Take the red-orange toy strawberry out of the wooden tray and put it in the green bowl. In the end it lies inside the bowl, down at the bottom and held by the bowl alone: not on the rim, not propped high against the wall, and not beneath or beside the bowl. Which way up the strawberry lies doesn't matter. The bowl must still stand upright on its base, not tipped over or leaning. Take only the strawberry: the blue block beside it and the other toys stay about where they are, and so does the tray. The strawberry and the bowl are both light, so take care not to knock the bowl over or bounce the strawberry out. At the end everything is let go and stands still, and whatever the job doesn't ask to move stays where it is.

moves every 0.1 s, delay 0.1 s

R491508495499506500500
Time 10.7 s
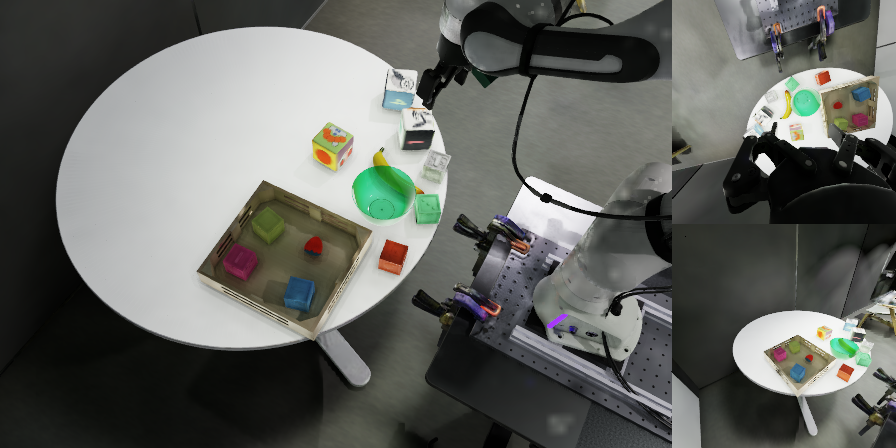C560 R546714440494600505428499431088e637632356

R481516490499511499500
R464531482499516499500
R450543475498519499500
R442552472498520499494
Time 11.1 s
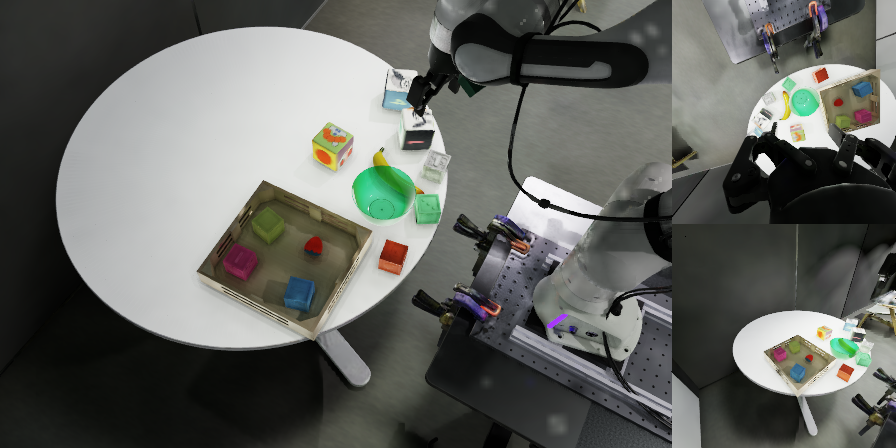C560 R539720436495600505420499440088e633631358

R440556471497520499494
R440557472497521499493
R441556473497521500500
R441556474497521500500
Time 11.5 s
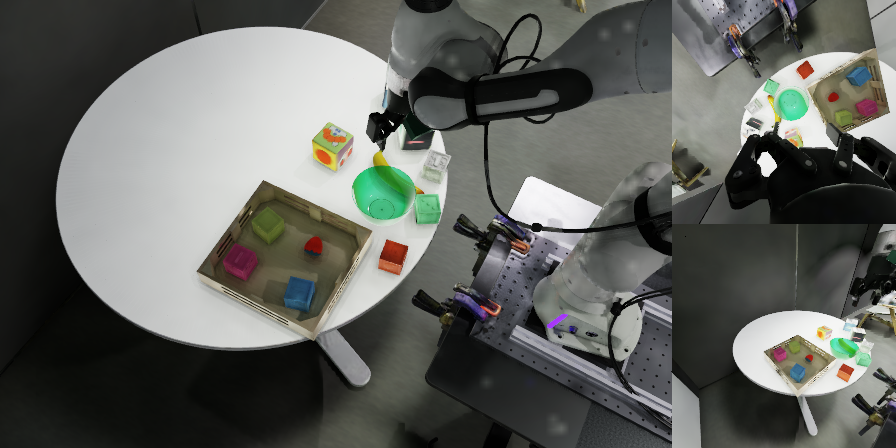C560 R521739426497600505409500458080e618629366

R440555475497521500500
R439556476497521499500
R438557477497521499500
R439560479497521498495
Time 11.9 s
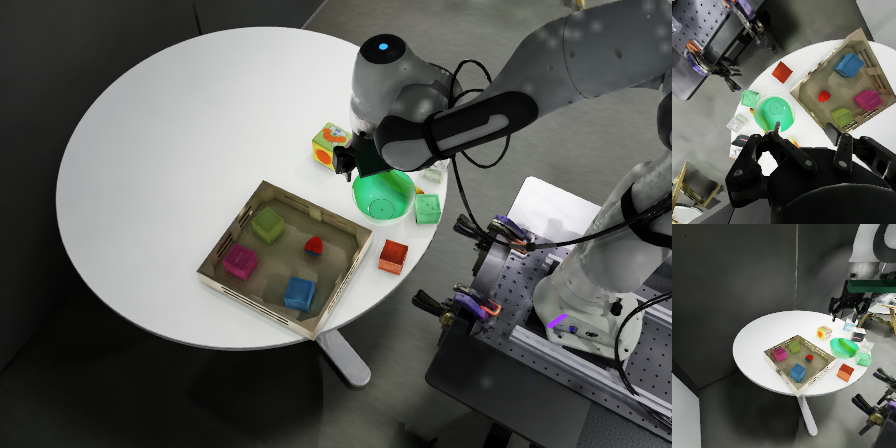C560 R507753418498600503403499474080e604631373

R440562480498521498495
R443566482498521498500
R444568482498521499500
R451564486498515499500
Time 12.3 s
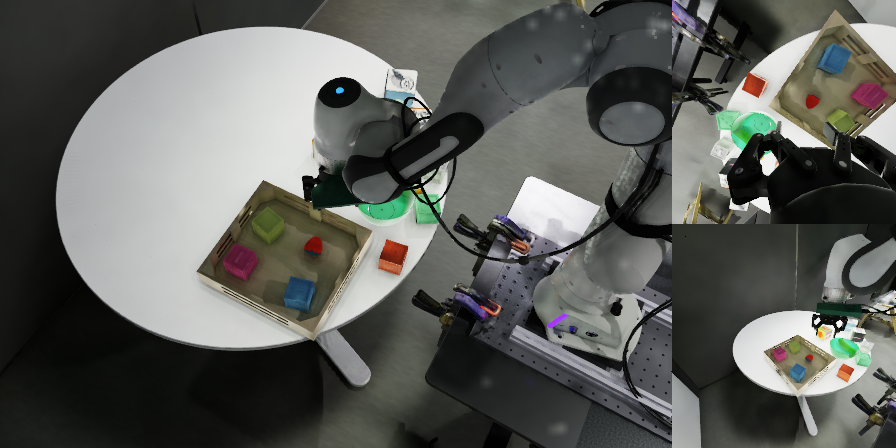C560 R493772410500600501400500494075e586637383

R458558490499510499500
R469544497500505499500
R476532501501503500500
R484517505
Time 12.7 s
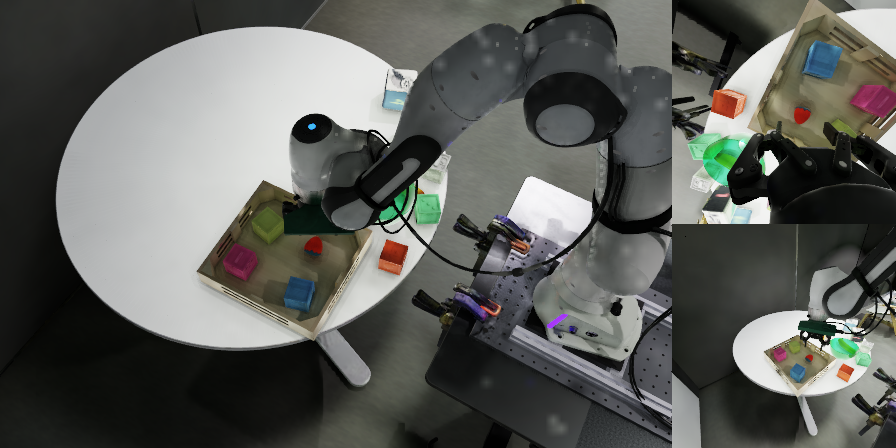C560 R484787406500600498400500501075e573646388

R489507506
R492501506
R494498506
R495498505
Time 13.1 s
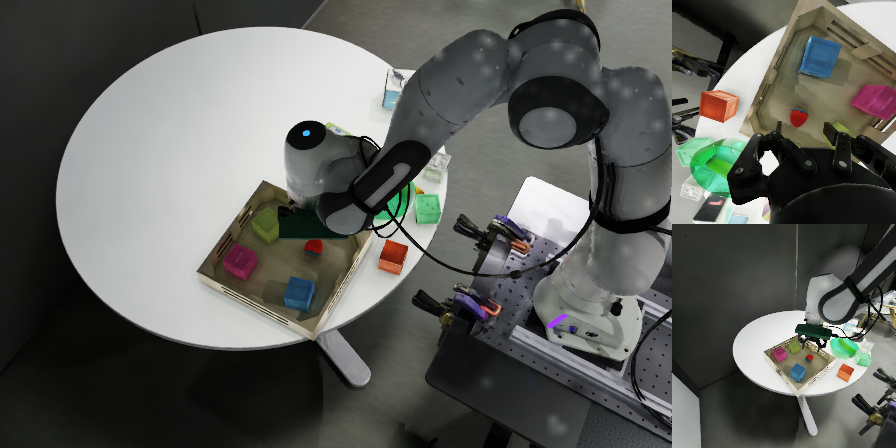C560 R482789406500600498400500501075e570648389

R497499504
R499500502
hold
hold
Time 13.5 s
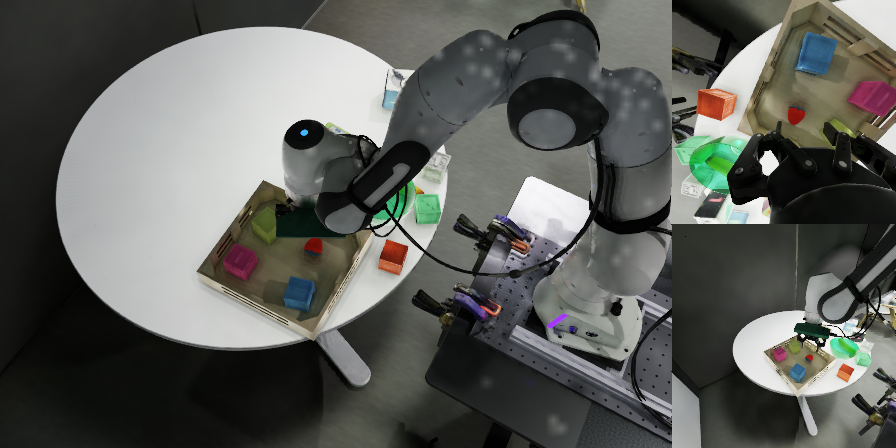C560 R481789407499600500400499502075e570648389

hold
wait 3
R503504502
R505508504
R505516504
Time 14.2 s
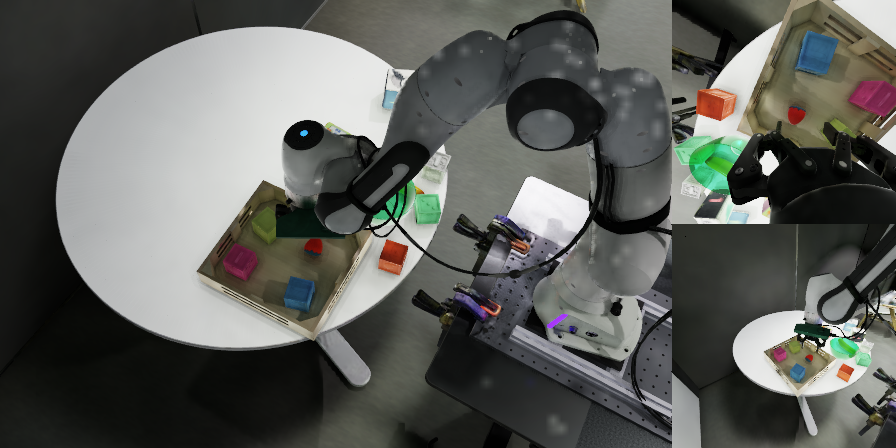C560 R482790408500600500400500502075e569649389

R504523503
R501533501
R499541500
R497540500
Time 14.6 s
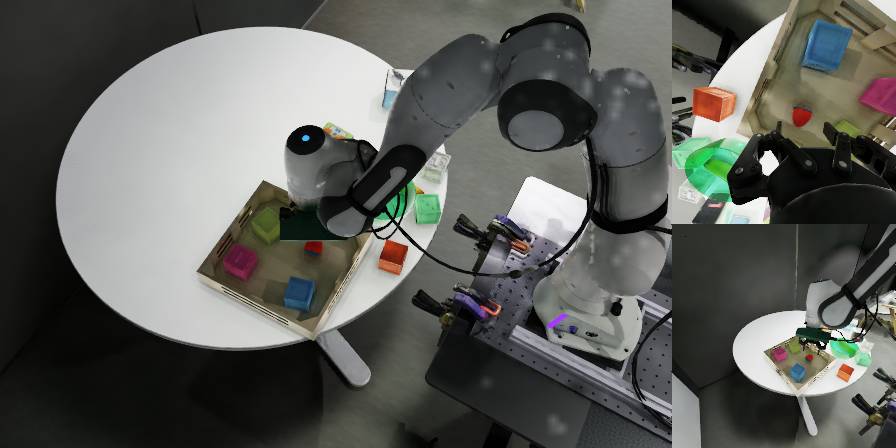C560 R484797408502600500400502502075e566652391

R496536500
R494526500
R494518501
R494510501
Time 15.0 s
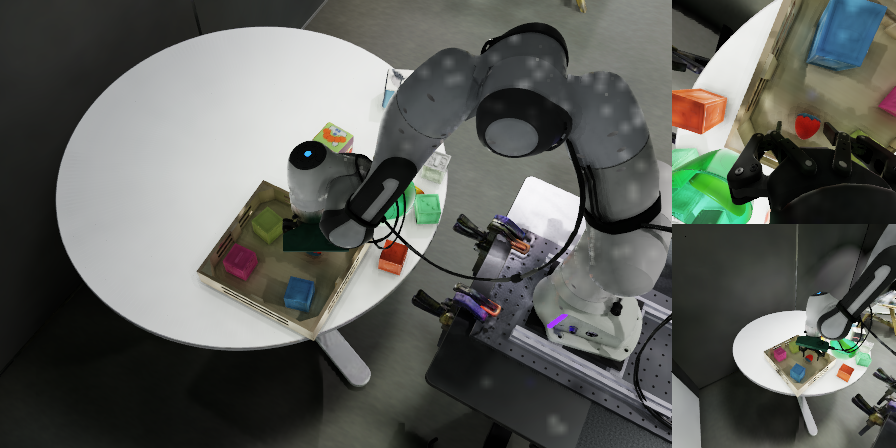C560 R484807408502600499400502502075e562657392

R495505501
R496502500501500502460
R496501500501500502460
R497500500501500502460
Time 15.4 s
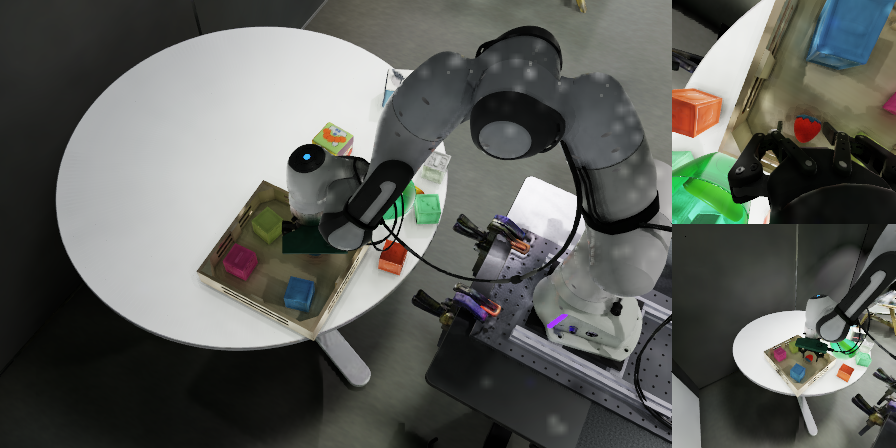C560 R483808408502600500400502502063e561658393

R497500500500501502460
R497500500500501502460
R498501500500500501460
R500501500500500501461
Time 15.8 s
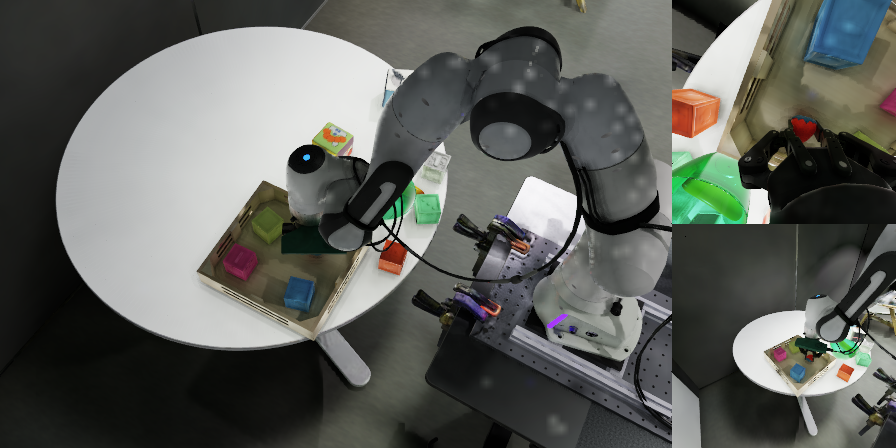C560 R482808408501600500400501502040e561658392

R501501499500500501461
R501501499500500500461
R502501499
R502501499
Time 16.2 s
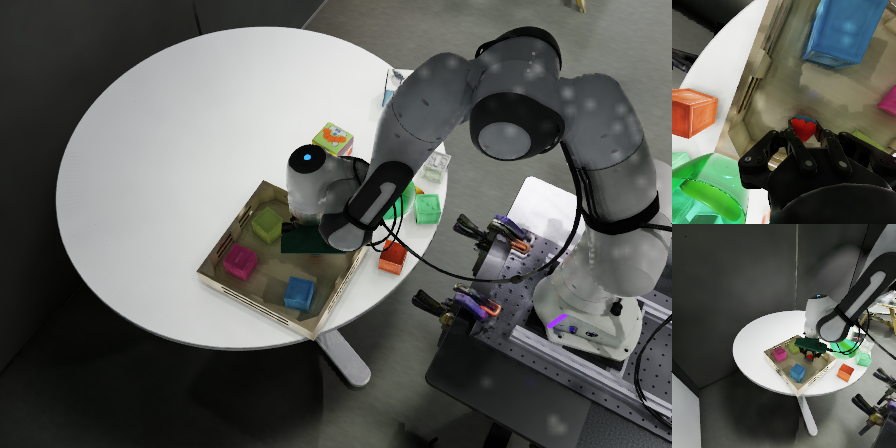C560 R482808408500600500400500502040e561657392

R502501499
R502501499
R502501499
R502501499
R502501499
R502501499
R502501499
R502501499
R502501499
R502501499
R502501499
R502501499
R502501499
R502501499
R502501499
R502490499
R502479499
R502460499
R502440499
R503419502
R507405504
R526413516
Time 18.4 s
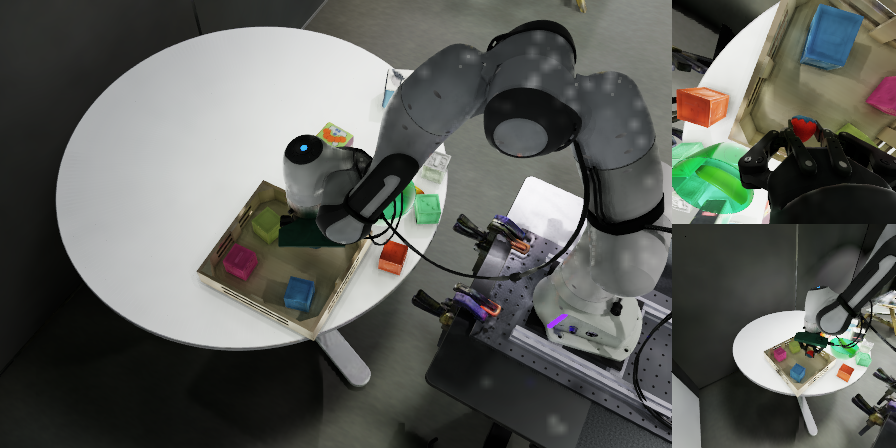C560 R482794409502600501400502504039e568651390

R545427528
R562455539498498501490
R571478545498498501490
R574494546498498502490
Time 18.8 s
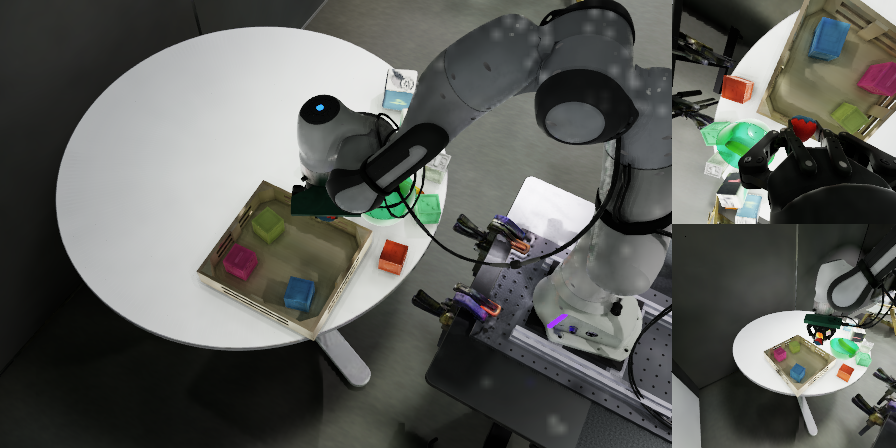C560 R496780419503600501400503505039e580641387

R570502546499497503490
R560503541500497504490
R551500537500497504490
R536496527501497504490
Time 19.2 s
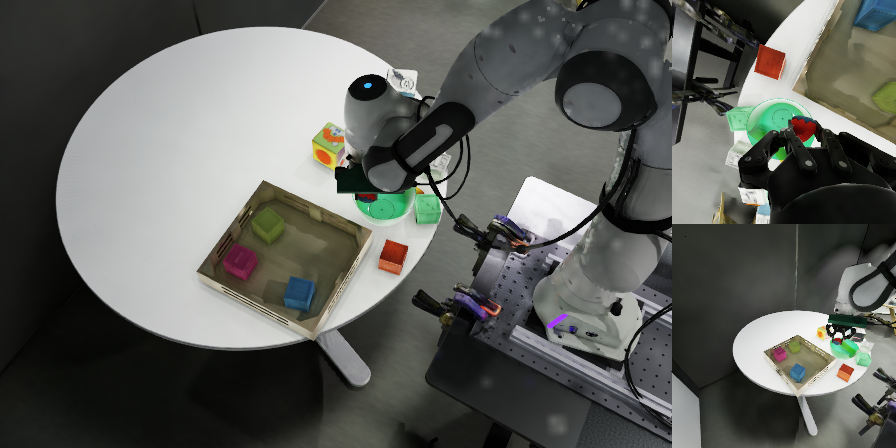C560 R517785431504600499400504505039e587638389

R524492521501497504490
R511489513501497504490
R503487508501497504490
R498486506501498504490
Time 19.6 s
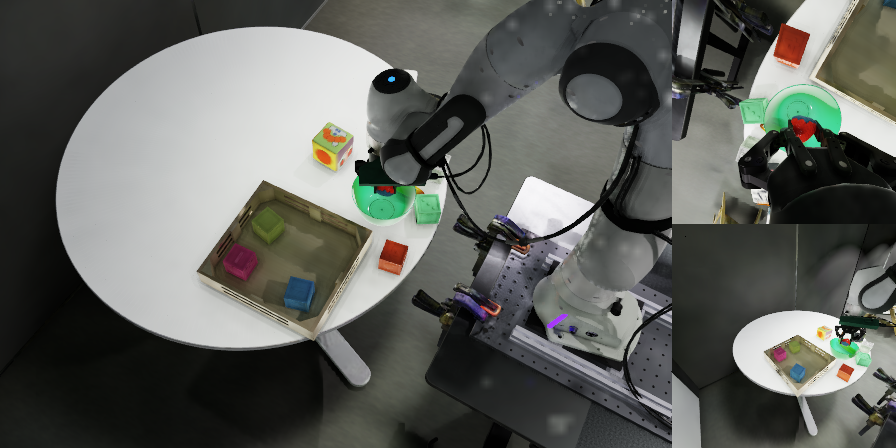C560 R524786435504600499400504504039e590638391

R496486506501498504490
R496486506501498504490
R496486506501498504490
R497488505500498503490
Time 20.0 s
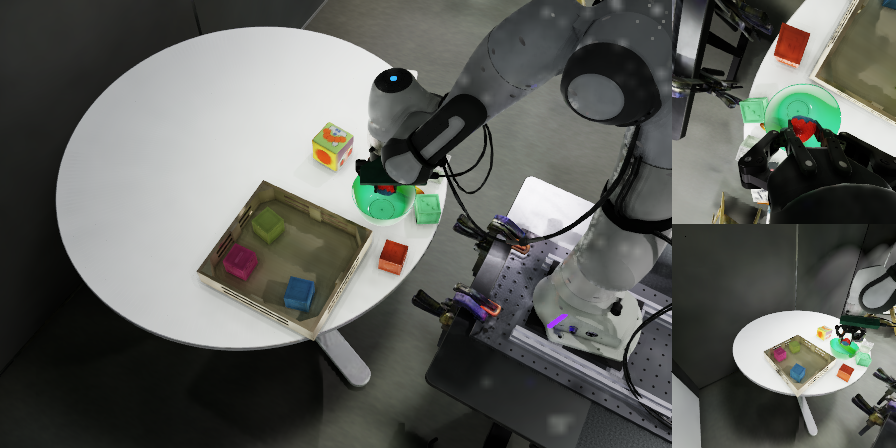C560 R523785436502600500400502504039e591637390

R499491503
R500496500
R500499498
R499502497
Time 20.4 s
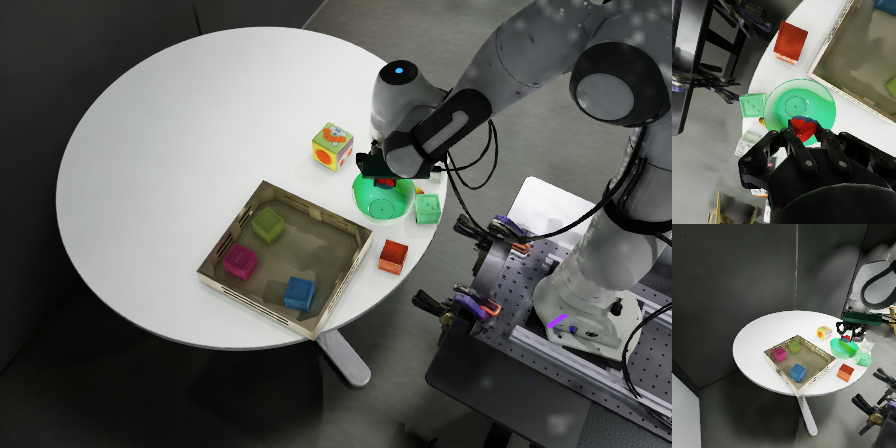C560 R523782437500600500400500502039e592636389

R499502498
R499502499
hold
hold
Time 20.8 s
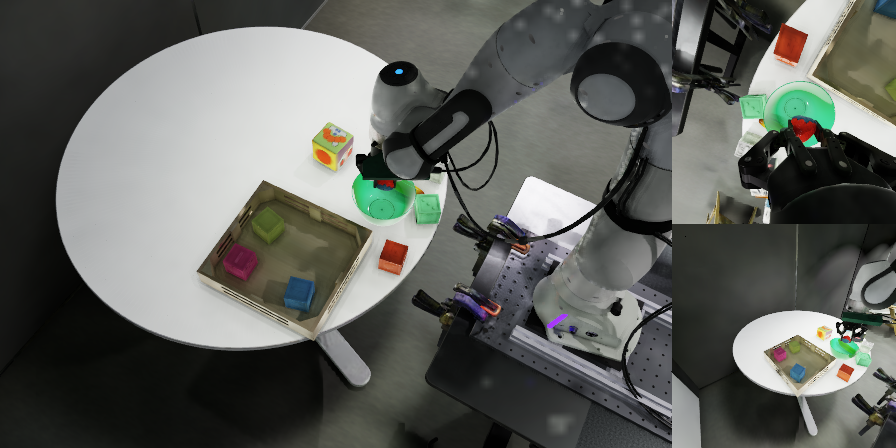C560 R523783436500600500400500502039e592636389

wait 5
R499501501
R498500501
R498500502
R498500502
R500511501
R502523499
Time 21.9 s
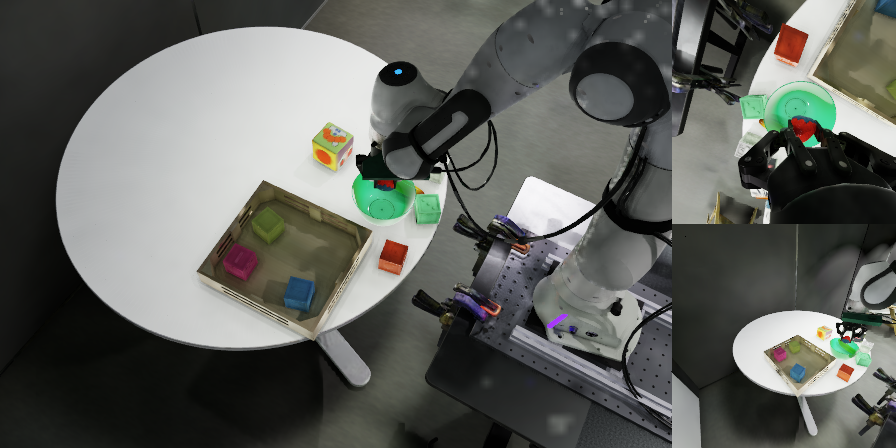C560 R523783437500600499400500502039e591637390

R502541499
R500556501
R500557503
R499552504
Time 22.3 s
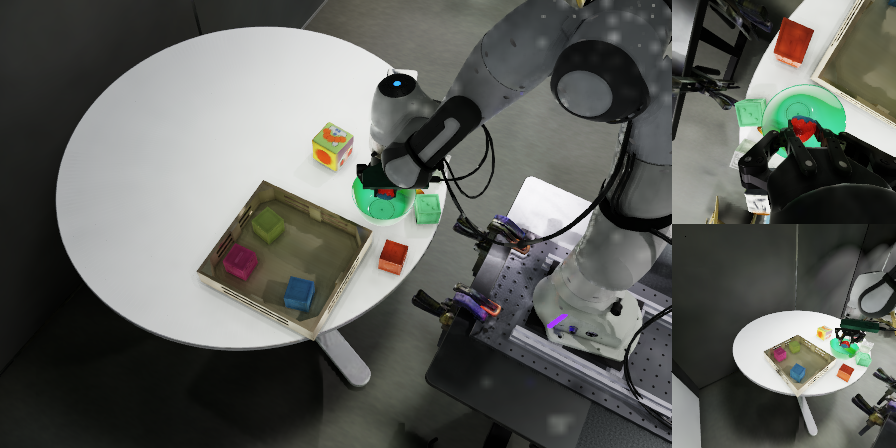C560 R524795435501600498400501502039e586641395

R498539506
R496526507503500501490
R496515506504500501490
R496507505504499501490
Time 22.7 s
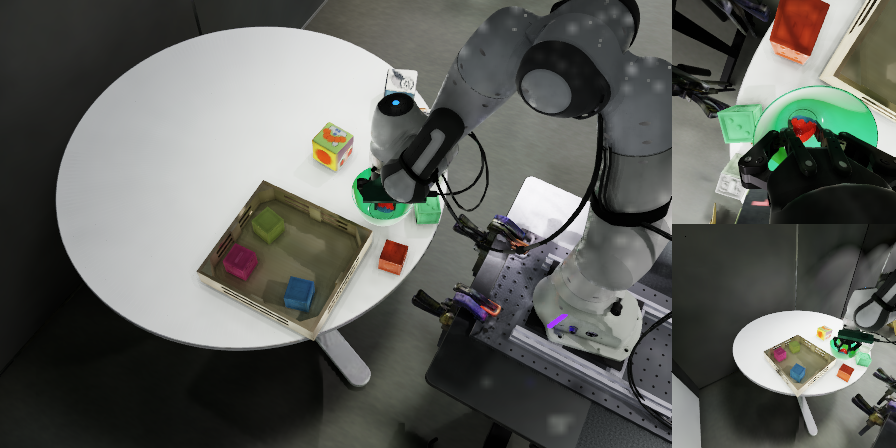C560 R524805435501600497400501503039e580647400

R497503504504499501490
R497500503503500501490
R498500504503500501490
R499500504503500501490
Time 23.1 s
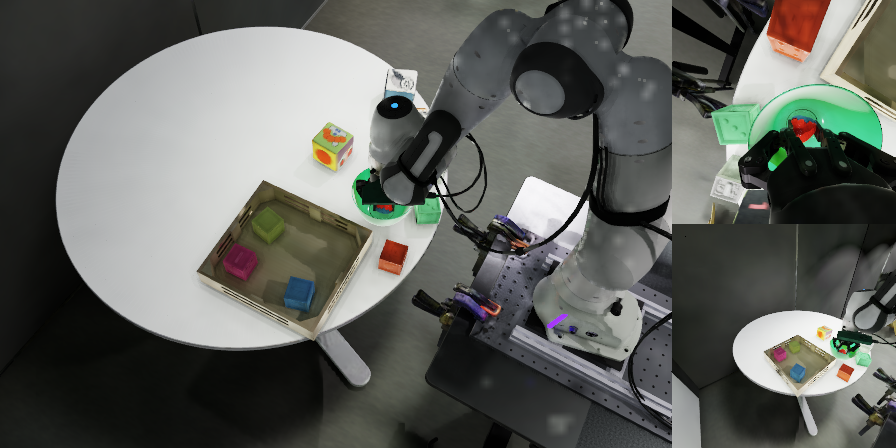C560 R524806436501600497400501502039e578648401

R499500503503500500490
R500500502
hold
hold
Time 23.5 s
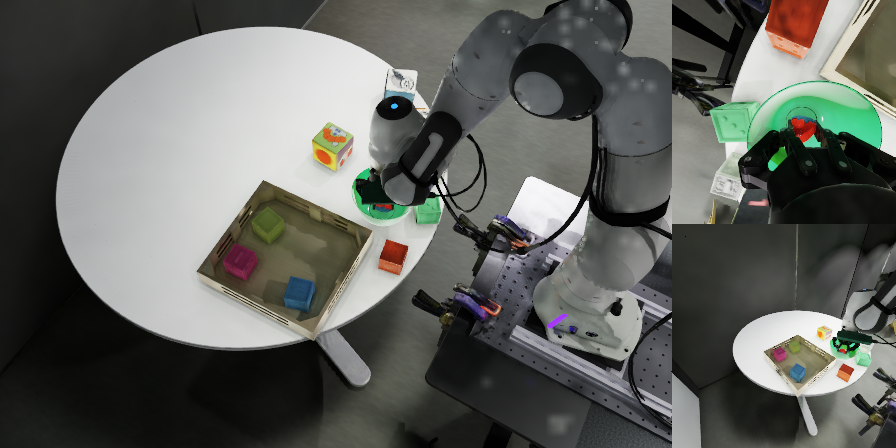C560 R523806436501600499400501502039e578648401

hold
hold
R502500500
hold
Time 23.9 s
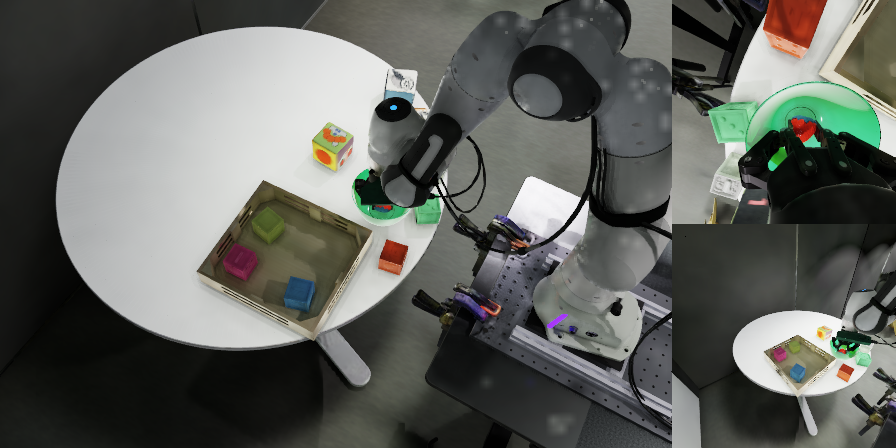C560 R523806437501600500400501502039e578648400

hold
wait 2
R501499499500500501517
R500498499500500501517
R500497499500500500517
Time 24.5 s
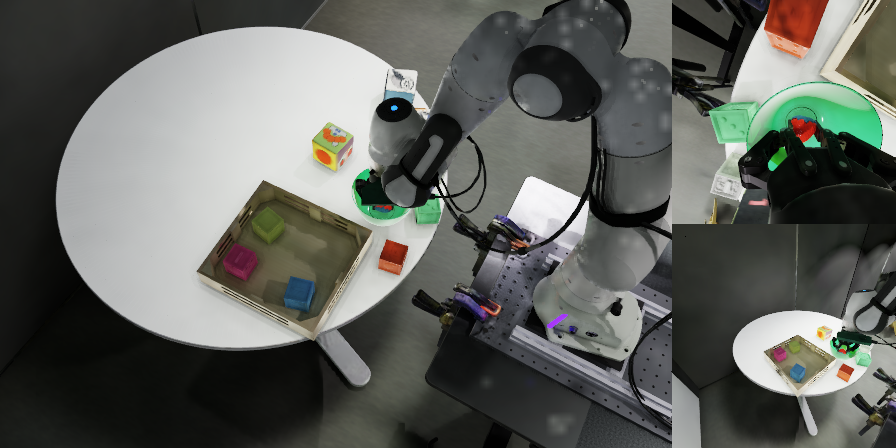C560 R524806436500600500400500502045e578648400

R500495500500500500511
R500487500
R500479500
R500459500
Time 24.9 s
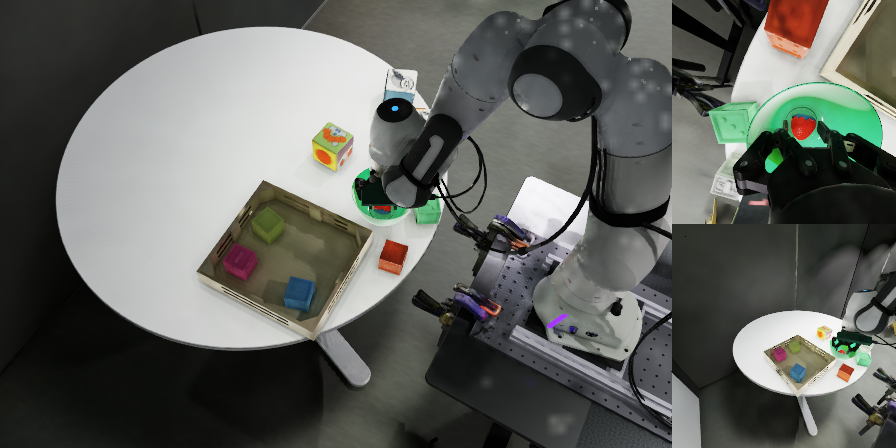C560 R523805437500600501400500502056e580646399

R502442498
R504426496
R505417494
R506425492
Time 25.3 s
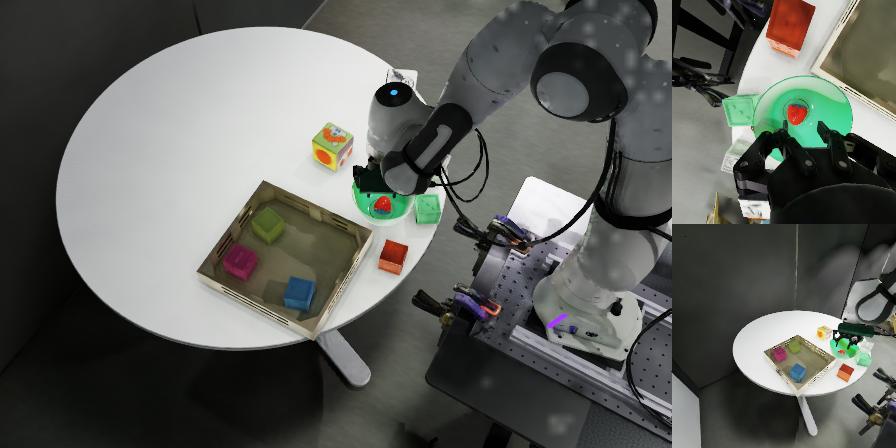C560 R522790439500600502400500502056e586640393

R507438491
R508461491
R507480491497499500500
R506492492497499500500
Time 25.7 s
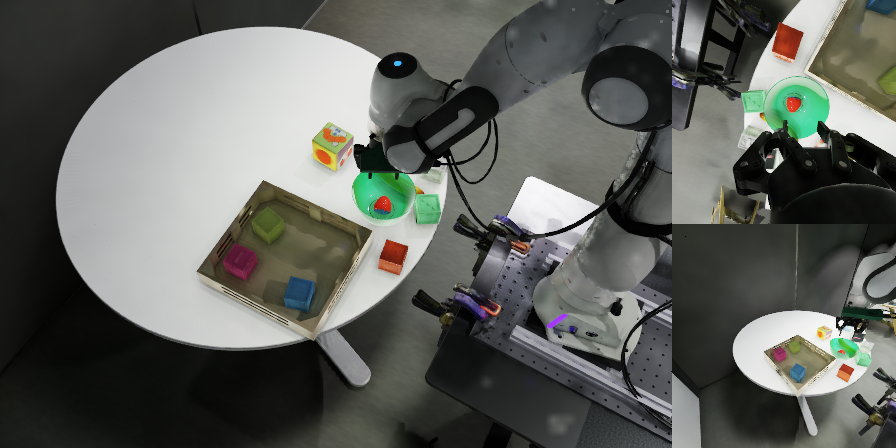C560 R522775438500600503400500504056e595634386

R505497492497499499500
R503497493497498499500
R502496494497498500500
R501496496497498500500
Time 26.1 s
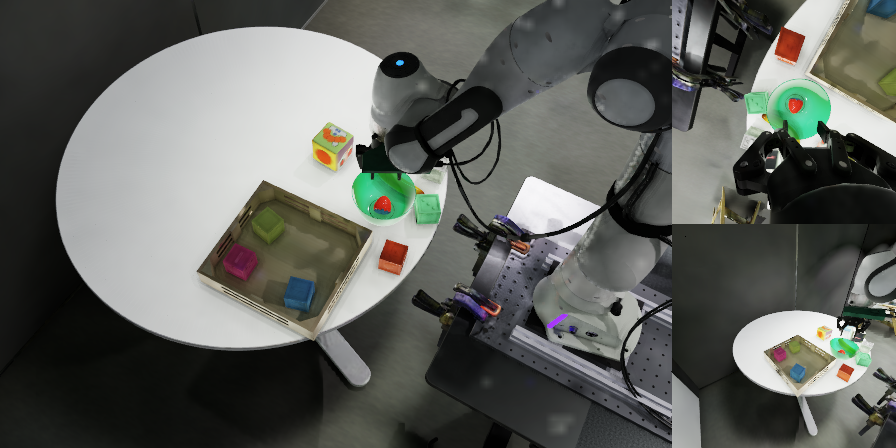C560 R523776437500600501400500503056e596634385

R501496498
R501496500
R500498501
hold
